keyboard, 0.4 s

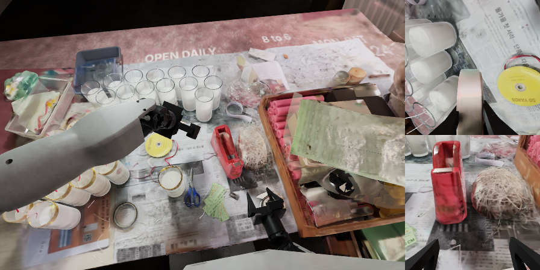R 199 727 155, -22 29 93, 97 1 22, 71. L -93 597 371, 16 88 44, -39 47 -80, 20. Base. Head -10 62. Camera 802, 0 88 47, 100 0 0

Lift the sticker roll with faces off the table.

R> d34 f11 s47 k1 e4 L> a58 f6 w12 i8 q13 l4 x20
